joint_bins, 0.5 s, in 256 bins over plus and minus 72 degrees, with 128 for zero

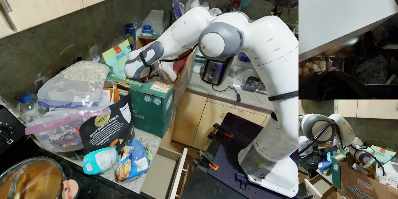R joints -3 47 -1 -90 10 116 -30, 590 -1 25, -36 18 -92, -28 91 29, 76. Camera 184 535 727, 43 -60 -68, -81 -58 0

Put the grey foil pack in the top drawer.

130 132 125 135 131 123 152 206
